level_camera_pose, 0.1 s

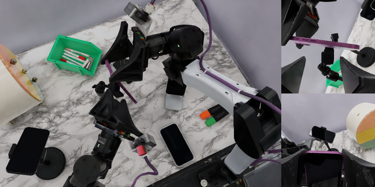R -73 508 252, -92 -18 -35, -39 37 84, 71. L -57 575 190, 40 -13 91, 50 86 -10, 66. Camera 853, 1 94 34, 100 -1 0
R482627313408482465461537584071 L486644297540487591550586490066

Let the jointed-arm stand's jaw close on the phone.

R483628310407486466464535586031 L488646299548491587547587483067
